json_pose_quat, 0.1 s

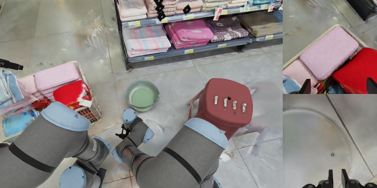R 344 104 136, 0 0 -100, 2 100 0, 17. L 373 678 604, 48 0 -88, 0 -100 0, 87. Camera 87 -38 1171, 47 14 -87, 28 -96 0
{"right": {"position": [0.344, 0.104, 0.136], "rotation": [0.001, 0.012, 1.000, 0.000], "gripper": 0.017}, "left": {"position": [0.373, 0.678, 0.604], "rotation": [0.002, 0.969, 0.002, 0.247], "gripper": 0.087}}

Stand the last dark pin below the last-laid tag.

{"right": {"position": [0.345, 0.103, 0.036], "rotation": [0.001, 0.013, 1.000, 0.001]}}
